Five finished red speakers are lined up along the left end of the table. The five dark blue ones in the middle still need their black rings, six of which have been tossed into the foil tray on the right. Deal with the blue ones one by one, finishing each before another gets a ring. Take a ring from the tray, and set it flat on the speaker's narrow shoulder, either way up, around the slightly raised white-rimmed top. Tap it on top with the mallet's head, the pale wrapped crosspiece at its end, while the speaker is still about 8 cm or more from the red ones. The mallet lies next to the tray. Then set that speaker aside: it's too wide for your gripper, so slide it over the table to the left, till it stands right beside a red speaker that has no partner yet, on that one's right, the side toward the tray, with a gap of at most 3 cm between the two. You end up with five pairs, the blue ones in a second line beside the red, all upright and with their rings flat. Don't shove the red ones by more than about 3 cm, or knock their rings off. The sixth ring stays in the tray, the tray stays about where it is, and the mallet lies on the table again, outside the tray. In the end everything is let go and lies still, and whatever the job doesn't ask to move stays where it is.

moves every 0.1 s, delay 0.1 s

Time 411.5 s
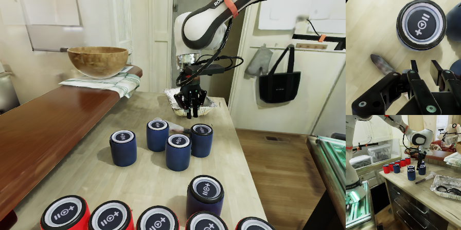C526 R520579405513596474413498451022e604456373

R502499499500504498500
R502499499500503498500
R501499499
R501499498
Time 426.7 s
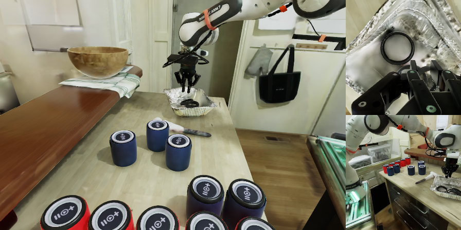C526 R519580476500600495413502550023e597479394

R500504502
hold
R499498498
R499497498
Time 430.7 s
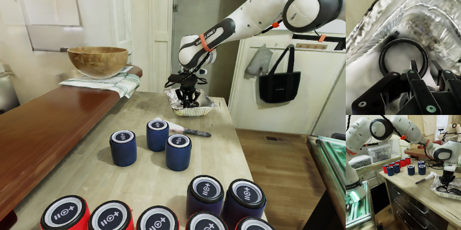C526 R521602474502600494413505550023e594488397

R493516507
R492514507
R492511507
R492510507
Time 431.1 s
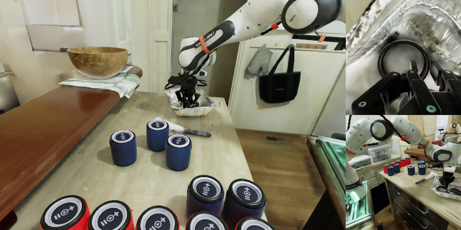C526 R521603474502600494413505550023e594488397

R492510507
R492510507
R492510507
R493510507
R494510505
R496510504
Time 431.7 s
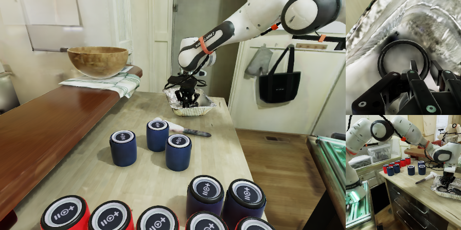C526 R520604475501600495413504550023e594489397

R497510503
R498509502
R499509502
R499509502
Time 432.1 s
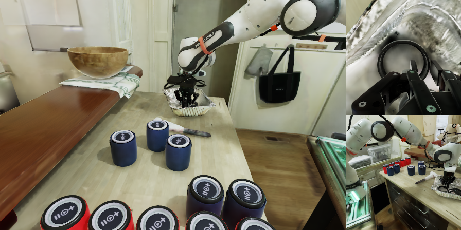C526 R519603475501600496413503550023e594490397

R499509502
R500504501
R501499500
R501496500
R500492501
R498492503
R495492505
R494494506
R494497506
R496502504
R498505503
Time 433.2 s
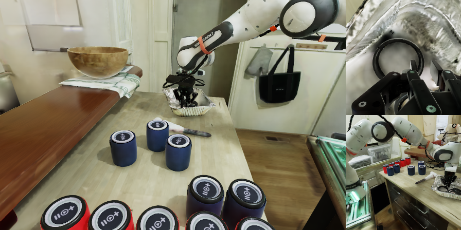C526 R517603477500600497413502550023e593491397

R499504502
R500504501
R500503500
R500502500
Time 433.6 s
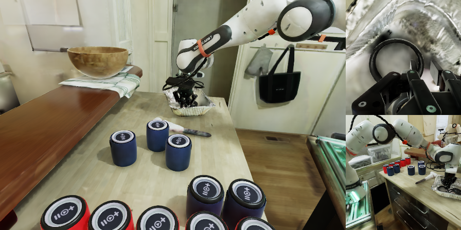C526 R518606477501600497413502550023e593493398

hold
hold
hold
hold
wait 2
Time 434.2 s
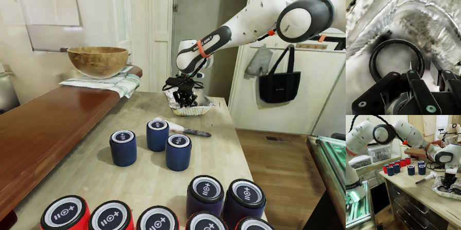C526 R517606477500600496413502550023e593494398

hold
hold
hold
hold
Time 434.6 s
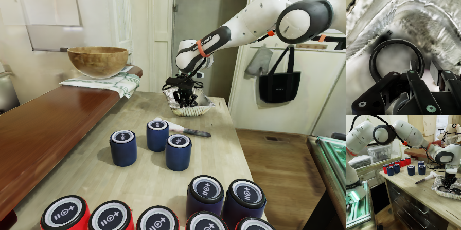C526 R517606477500600495414503550023e593494398

hold
R500499499501500499478
R500499499501500499478
R501499499500500499482
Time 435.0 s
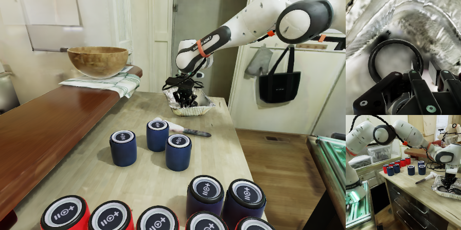C526 R517606477500600495414503550009e593494398

R501500500501500499492
R500499500501500500495
R500499500501500500495
R500499500501500500495
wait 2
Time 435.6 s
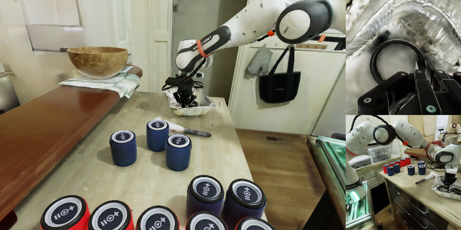C526 R517606477501600495413503550006e593494398

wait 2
R502491500
R503482498
R506469496
R508457493
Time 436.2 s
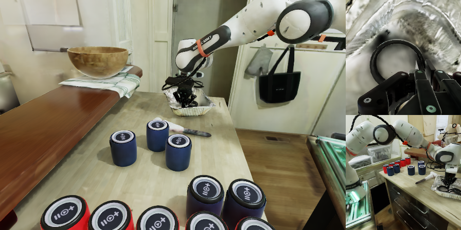C526 R517604477501600496413502550006e593492398

R512443488
R516432483
R519436481
R520443480498500498495
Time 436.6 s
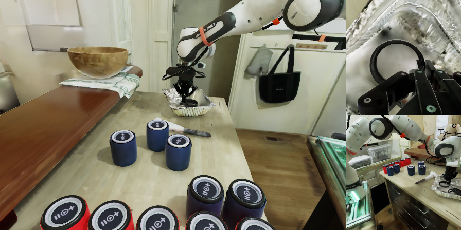C526 R517589477499600497414500550006e595484395

R518463483498500498495
R515481486498500497495
R512493490499500497495
R510499492
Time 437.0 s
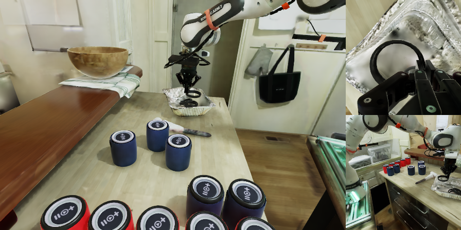C526 R520580474499600496414501551006e598476392

R508499494
R507497495
R505495497
R504494497
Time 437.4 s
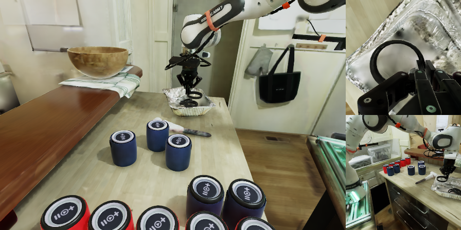C526 R521581473501600496414502550006e598475392

R502495498
R501497498
hold
hold
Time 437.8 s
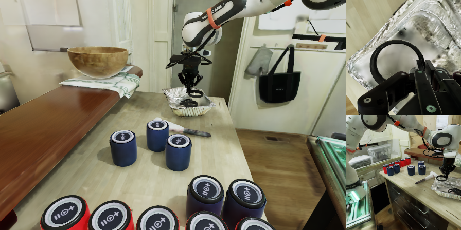C526 R522579472501600496414503551006e599474391

R499502500
R499502501
R499502501
R499501501
R499501501
R499501501
R499501501
R499501501
R499501501
R499501501
R499501501
R499501501
R499501501
R497497493500496500495
R496492485500492500495
R494486471500486500495
R493480461500481500495
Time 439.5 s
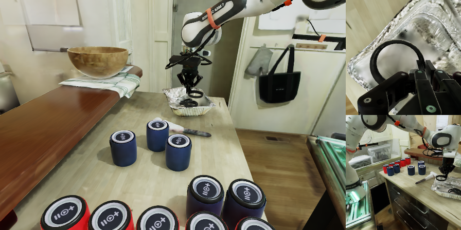C526 R520579470502600496412503547006e599473390

R496478460500481500495
R498478456500480501495
R500481453501479501495
R502485458501481501495
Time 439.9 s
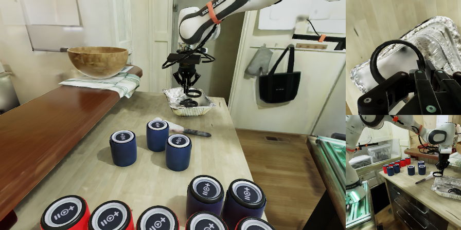C526 R517574458503600497405504531006e599468385

R501489456501480501495
R500492454501479501495
R501494458501481501495
R500495456502480501495
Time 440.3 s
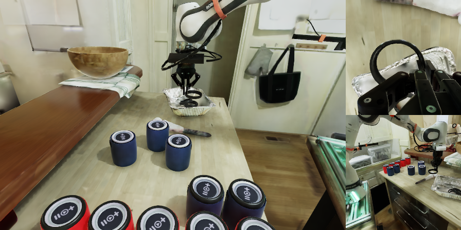C526 R515572446505600497401505513006e601462380

R499495455502479502495
R499495459501480502495
R499494457501480502495
R499494457501479502495
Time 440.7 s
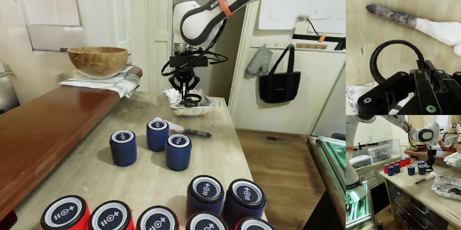C526 R513572433505600499400505495006e603458375

R500494461502481502495
R499495458502480502495
R498495457502479501495
R499495461501480501495
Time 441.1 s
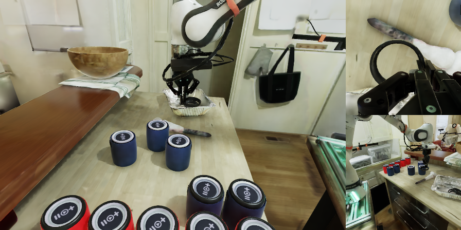C526 R511572420506600501403506478006e604455371

R498495459501480502495
R497494458501479502495
R498495463501481502495
R497494460501480502495
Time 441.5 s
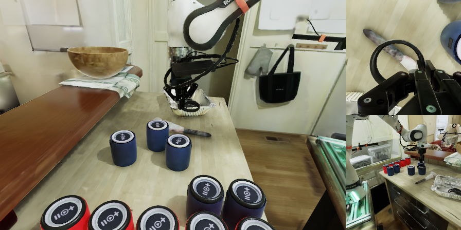C526 R508572407506600502408506460006e605453367

R496495459501479502495
R497495463501481502495
R497495461501480502495
R496495459501479502495
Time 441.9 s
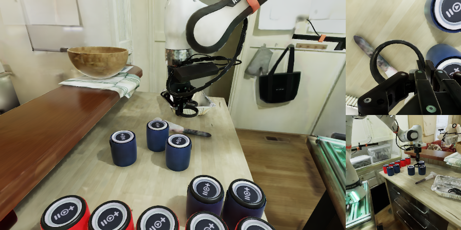C526 R506572395506600503417507445006e605452363

R496495463501481502495
R496496461501480502495
R495497460501479502495
R496497465501480502495
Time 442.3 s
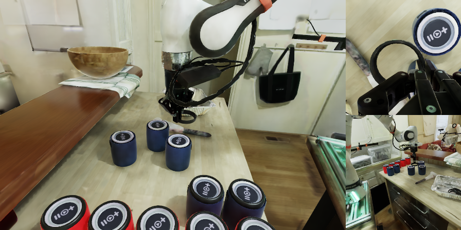C526 R504572382505600505428507431006e606451360

R496501468501481502495
R497503474501483502495
R498504479501485502495
R498505483501487502495
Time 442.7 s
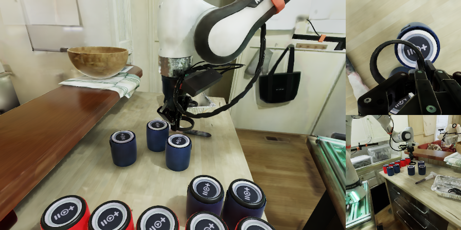C526 R503574372504600507440508420006e605451358

R497504487500489502495
R497505490500490502495
R497506493500492502495
R496507495500492502495
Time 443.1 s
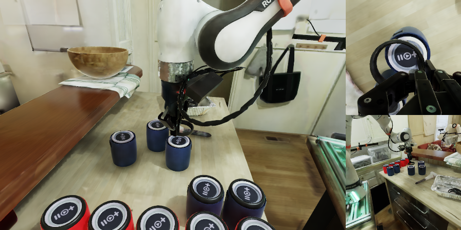C526 R503575368504600508447508416006e605451357

R496508495500493501495
R495509494500493501495
R495509494500493502495
R494507496499494502495
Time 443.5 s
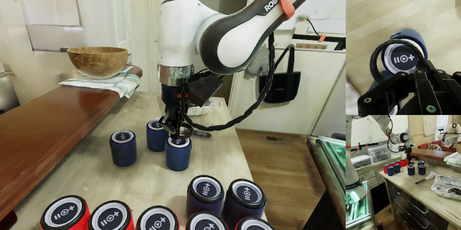C526 R503577366504600508451509414006e604451356

R495505498499496502495
R496502500499497502495
R496501501499497502495
R496501501499497502495
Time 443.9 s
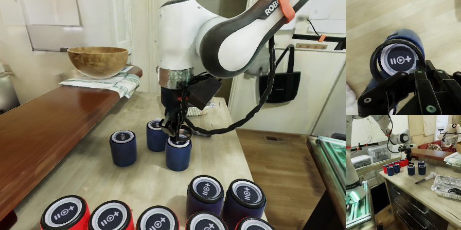C526 R503577365504600508452509413006e604452356

R496501501499497502495
R497501501
R499502501
R500501502
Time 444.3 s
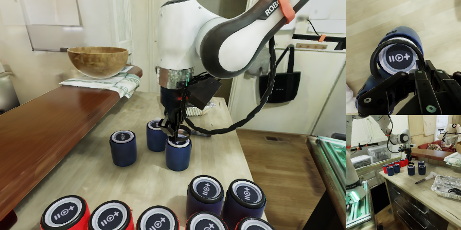C526 R502577365502600508454508411006e604452356

R500501501
hold
hold
hold
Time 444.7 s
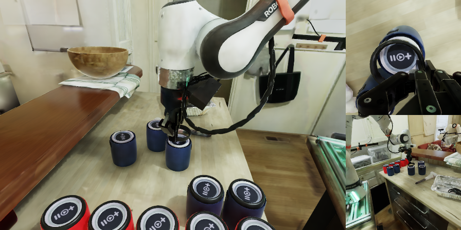C526 R502578366502600508454508411006e604452356

hold
hold
hold
R500504499501500499495
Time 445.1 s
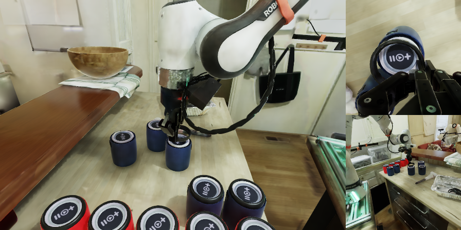C526 R502578365502600507454507411006e603452357

R501507499
R501508499
R501509499
R500509499
R500510500
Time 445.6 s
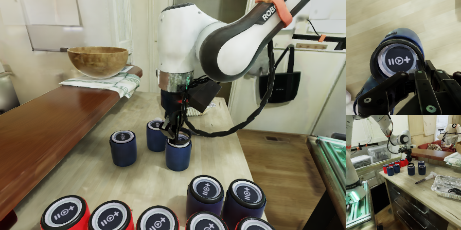C526 R502580365503600507454507411006e603453357

R500510500
R500507501
R499504501
R499502502503500500495
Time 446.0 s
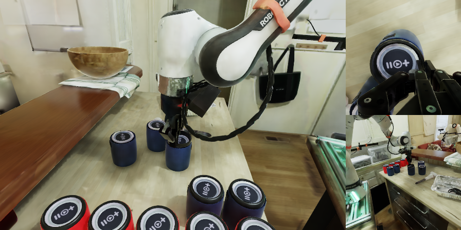C526 R502583365503600506454507411006e602453357

R499500502503500500495
R499500502503500500495
R499500502503500500495
R499500502
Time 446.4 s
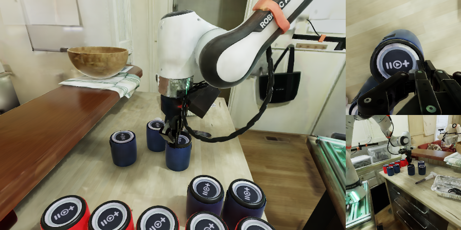C526 R502583365503600507455508411006e601453357

hold
hold
hold
hold
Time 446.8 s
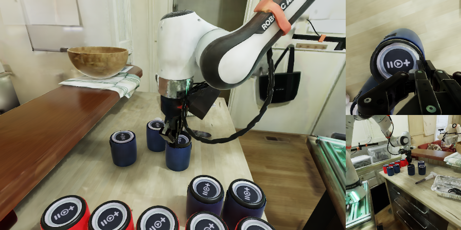C526 R502583365503600509455509411006e601453356

hold
hold
R499500500500500500514
R499500500500500500511
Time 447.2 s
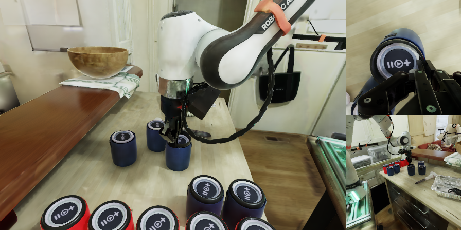C526 R502583365503600509454509412007e601453356

R499500500500500500510
R499500500
hold
R499500500
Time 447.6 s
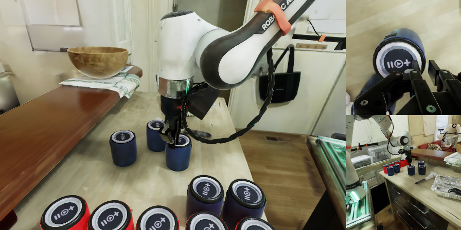C526 R502583365503600509454509412017e601453356

R500500500
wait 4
R500490500
R500480500
R502473513499498500540
R506468525498497499540
R510471528497496499536
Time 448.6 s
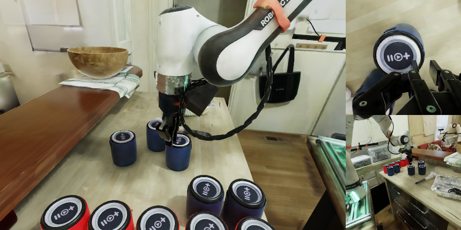C526 R500579367501600510454509411030e602453357

R512478535496495499527
R513485539496494498517
R514491542496494498508
R512494530496495498500
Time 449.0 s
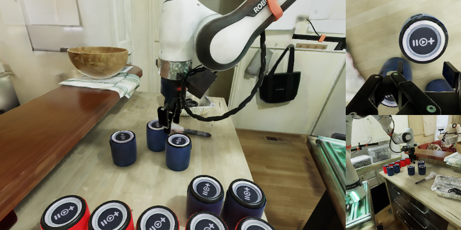C526 R501575380500600509457508410057e605452360

R511494531496495498500
R510495532495494499500
R509495538495494499500
R508496530495495499500
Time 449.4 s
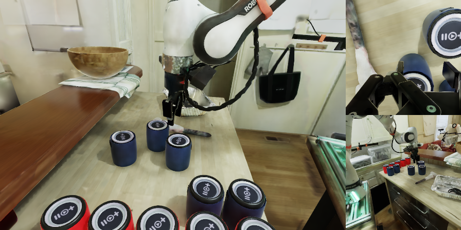C526 R503574391500600508461507408057e606452363

R507497532495495499500
R505499533495494499500
R505499538495493499500
R504499530495495499500
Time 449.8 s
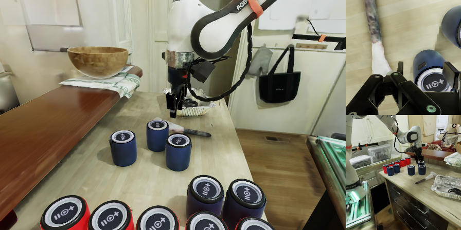C526 R505573403500600506464506407057e606452367

R504501532495495499500
R504502533495494499500
R504502538494493499500
R503501529495494499500
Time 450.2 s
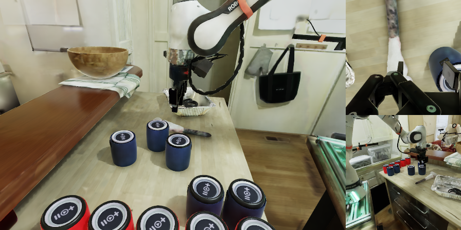C526 R506574414500600505467505406057e606454371

R502512525495495499500
R501520517495496499500
R500525513495496499500
R499525512495497500500
